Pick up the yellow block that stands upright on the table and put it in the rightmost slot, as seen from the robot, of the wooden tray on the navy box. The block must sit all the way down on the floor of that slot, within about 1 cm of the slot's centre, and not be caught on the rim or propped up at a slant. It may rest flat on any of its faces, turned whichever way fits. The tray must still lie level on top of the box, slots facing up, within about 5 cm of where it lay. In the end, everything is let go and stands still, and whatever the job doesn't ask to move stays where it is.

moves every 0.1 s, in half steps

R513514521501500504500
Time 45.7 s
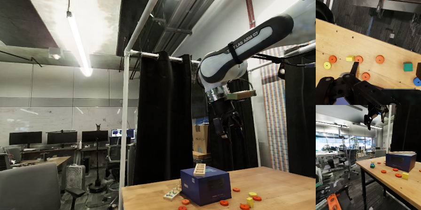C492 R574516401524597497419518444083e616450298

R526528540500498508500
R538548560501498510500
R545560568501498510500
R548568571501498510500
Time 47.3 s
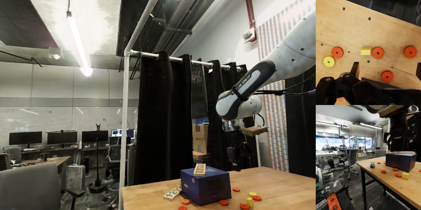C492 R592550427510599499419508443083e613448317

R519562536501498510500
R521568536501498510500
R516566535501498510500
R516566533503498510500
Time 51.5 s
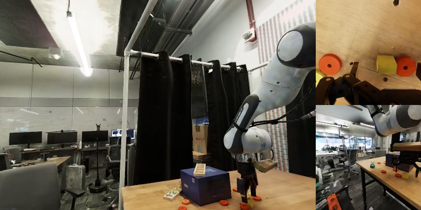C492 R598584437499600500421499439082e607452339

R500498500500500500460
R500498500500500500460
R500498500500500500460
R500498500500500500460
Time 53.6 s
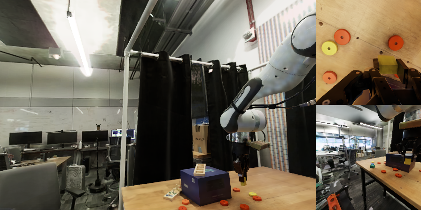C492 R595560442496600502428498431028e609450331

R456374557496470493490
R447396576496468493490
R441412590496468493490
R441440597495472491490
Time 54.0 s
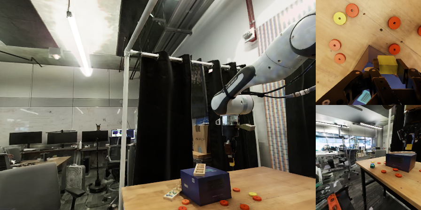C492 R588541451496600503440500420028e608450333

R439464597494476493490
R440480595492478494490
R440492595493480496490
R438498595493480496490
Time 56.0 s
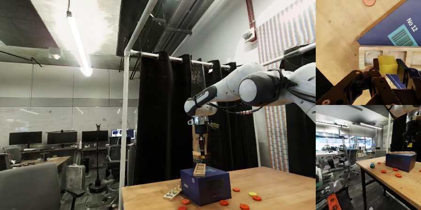C492 R564540487499600502470501405027e593471369

R495510506
R497508503
R497508503
R497506503
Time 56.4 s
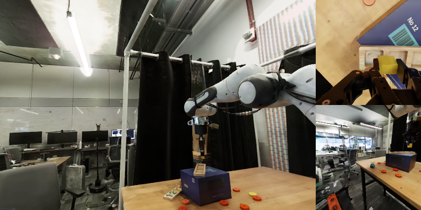C492 R564541488499600500470500405027e593472370

R496504501
hold
hold
hold
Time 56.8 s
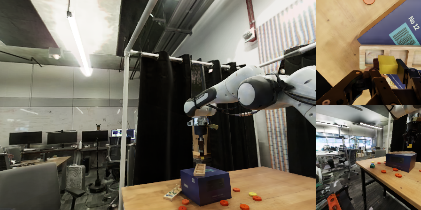C492 R563541488499600500470499405027e593473372

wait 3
R494506514
R487514533
R487514533
R488530531
R492540523
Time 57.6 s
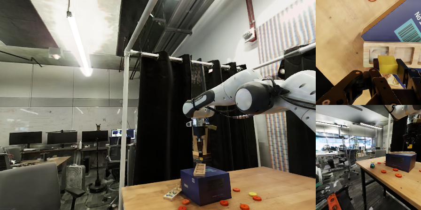C492 R562543491499600499470499405027e592477374

R494542516
R496536514
R496530516
R496524514
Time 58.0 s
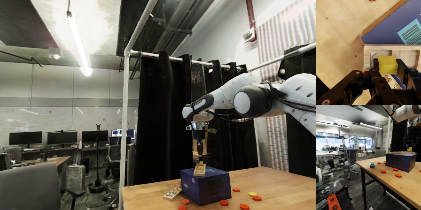C492 R562549491500600497470498405027e591479376

R496524514
R495524512
R497526509
R496524507
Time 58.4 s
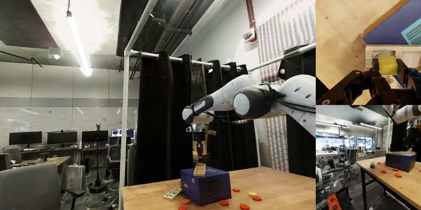C492 R562551492500600498470498405027e591480377

R497518505
R497512505
R497508505
R497508505
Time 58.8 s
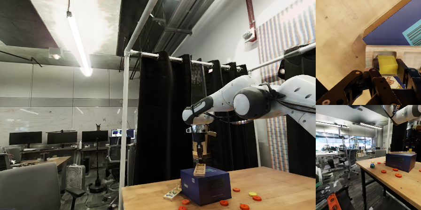C492 R562552492500600498470498405027e591480377

R497508505
R499506502
hold
hold
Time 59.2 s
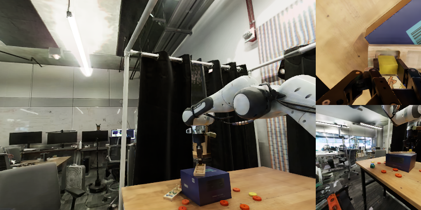C492 R561553493499600500469499405027e591480377

R501498496
R501498496
R501498496
R501498496
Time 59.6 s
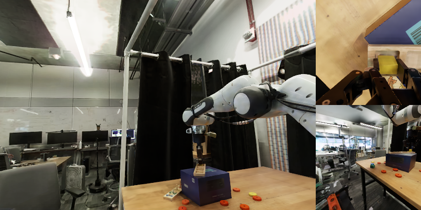C492 R561553493499600500469499405027e591479376

R501498498
hold
hold
hold
hold
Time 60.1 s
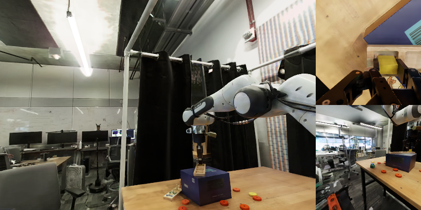C492 R561553493499600500469499405027e591479376

R500498500499500498540
R500498500499500498540
R500498500499500498540
R500498500499500498540
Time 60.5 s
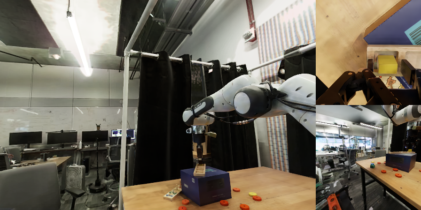C492 R561553493499600500469499405047e591479376

R500500500499500498540
R500500500499500498532
R500500500499500498523
R500500500499500498515
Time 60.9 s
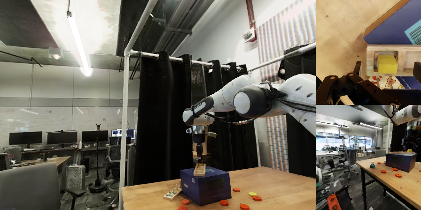C492 R561553493499600500469499405080e591479376

R500500500499500498507
hold
hold
hold
hold
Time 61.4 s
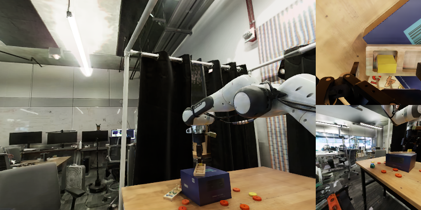C492 R561553493499600499469499405083e591479376

hold
R503500503
R503502503
R503470503
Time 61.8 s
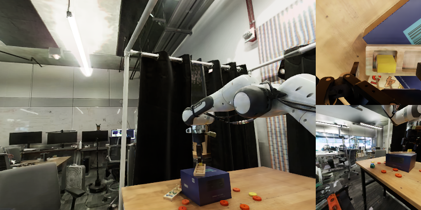C492 R561553492499600499469499405083e591479376

R501438504
R501394504
R502364506
R502394508
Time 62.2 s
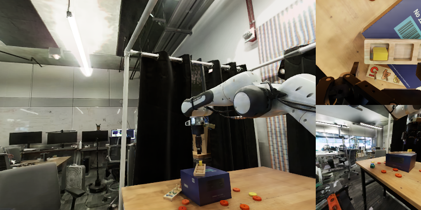C492 R561538491500600499469499405083e591479376

R503438510
R504484513
R504512513
R504518513
